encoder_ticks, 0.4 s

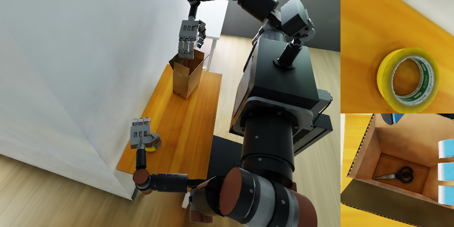R joints 16 69 99 33 -134 -102 70, 397 -386 323, -10 -32 -94, -45 -83 33, 60, tips -100 -57 141, -114 -133 143, -86 -147 140, -59 -164 137. L joints -99 -94 -108 76 -79 -78 -85, 461 206 82, -3 -1 -100, 86 -51 -2, 143, tips -104 36 147, -157 205 127, -126 221 127, -94 233 128. Camera 194 601 942, 22 -57 -79, -93 -36 0
2232,2838,3174,2420,523,892,2849,60,-100,-57,141,-114,-133,143,-86,-147,140,-59,-164,137,917,982,817,2910,1155,1160,1086,143,-104,36,147,-157,205,127,-126,221,127,-94,233,128

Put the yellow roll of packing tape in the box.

2232,2838,3174,2420,523,892,2849,60,-100,-57,141,-114,-133,143,-86,-147,140,-59,-164,137,921,994,834,2861,1126,1182,1132,144,-104,35,147,-157,205,127,-126,221,127,-94,233,128
